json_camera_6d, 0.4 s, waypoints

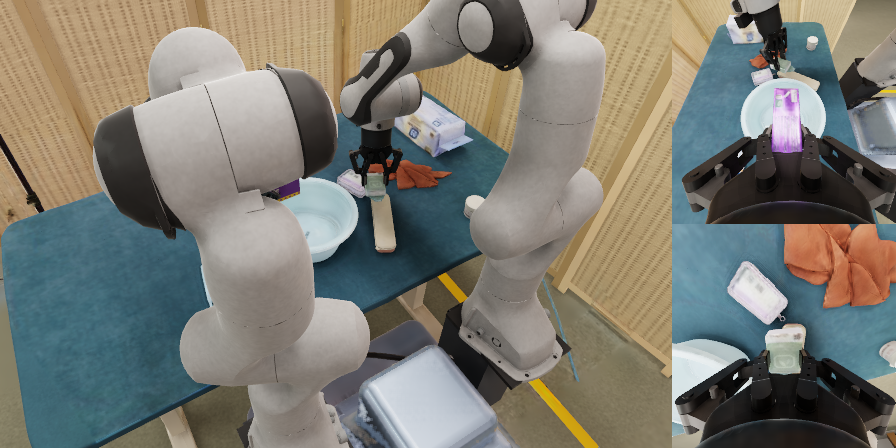R 101 -111 1295, 2 84 54, 100 -4 3, 40. L -148 -76 1087, 51 35 79, 51 62 -60, 37. Camera 942, 0 -69 -72
{"right": {"position": [0.101, -0.111, 1.295], "rotation": [-0.049, -0.537, 0.842, 0.999, -0.039, 0.033], "gripper": 0.040}, "left": {"position": [-0.148, -0.076, 1.087], "rotation": [0.696, -0.704, -0.139, 0.508, 0.621, -0.597], "gripper": 0.037}}

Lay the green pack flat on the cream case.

{"right": {"position": [0.118, -0.071, 1.284], "rotation": [-0.023, -0.561, 0.828, 1.000, -0.018, 0.015], "gripper": 0.030}, "left": {"position": [-0.148, -0.076, 1.087], "rotation": [0.695, -0.705, -0.138, 0.509, 0.619, -0.597], "gripper": 0.037}}
